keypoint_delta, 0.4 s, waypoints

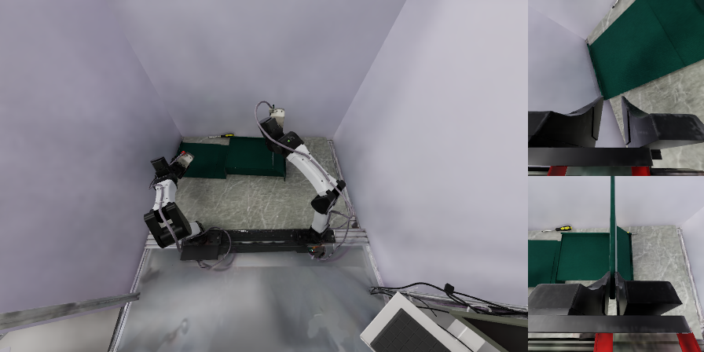R 61 599 570, 5 47 88, 100 -3 -4, 9. L -444 792 519, 2 53 85, 78 52 -35, 33. Camera 965, 2 86 51, 100 -3 0

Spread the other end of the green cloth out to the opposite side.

R560484495503504497486504499 L500500500503502499496497502
